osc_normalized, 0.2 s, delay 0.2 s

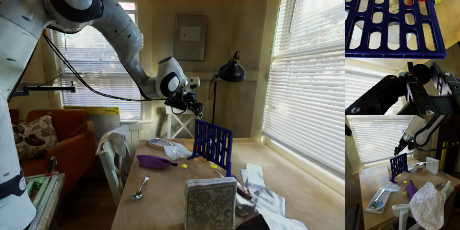R 743 235 288, 63 15 -77, -21 98 2, 29. Camera 271 -519 484, 38 90 -22, 92 -39 1

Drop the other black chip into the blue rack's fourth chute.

[0.008, 0.003, -0.036, 0.004, -0.010, -0.006, 1.00]
